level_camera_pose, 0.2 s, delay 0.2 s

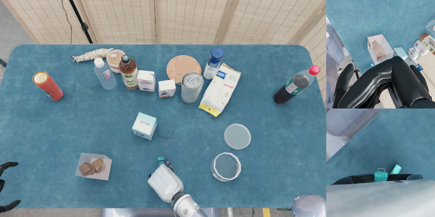R -2 806 34, -7 100 -6, -77 -1 64, 19, tips -9 99 108, -24 118 137, -27 79 86, -39 82 70, -56 79 65. L -416 641 24, 55 76 35, -1 -41 91, 96, tips 14 75 133, 26 159 138, 30 80 88, 41 83 68, 58 79 64. Camera 846, 0 93 36, 100 0 0
R500701259493600494423499564019t500500500i500500500m500500500r500500500l500500500 L396660256555576535499459591096t500500500i500500500m500500500r500500500l500500500

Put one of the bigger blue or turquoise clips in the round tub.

R513696263488599499425491566000 L396660256555576535499459591101
